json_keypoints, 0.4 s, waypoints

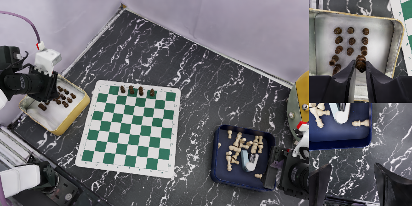R 355 -253 157, 31 10 -95, 31 -95 0, 69. L 235 460 105, 55 5 -83, 10 -99 0, 16. Camera 143 -8 768, 33 22 -92, 54 -84 -1
{"right": {"points": [318.3, -265.3, 270.2, 341.7, -210.6, 156.8, 369.1, -295.7, 156.6]}, "left": {"points": [169.1, 453.9, 205.3, 236.7, 442.5, 105.2, 233.0, 478.2, 105.1]}}

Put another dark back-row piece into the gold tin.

{"right": {"points": [318.1, -264.9, 270.1, 341.3, -210.2, 156.6, 369.0, -295.7, 156.6]}, "left": {"points": [141.6, 475.2, 148.0, 210.2, 467.4, 49.3, 209.1, 487.4, 49.0]}}
